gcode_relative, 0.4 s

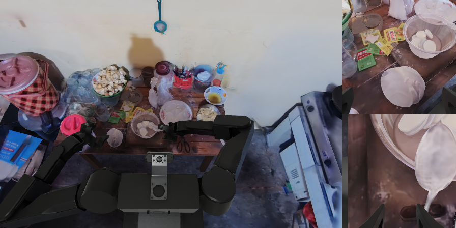R 392 -4 80, 10 58 -81, 99 -11 5, 35. L 341 331 228, 66 -49 -57, -59 -80 0, 99. Camera -131 -30 1219, 51 -1 -86, 1 -100 1

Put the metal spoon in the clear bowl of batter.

T1 G91 G1 X10.1 Y2.7 Z-16.8 A-0.5 B-0.6 C0.0 S36.1
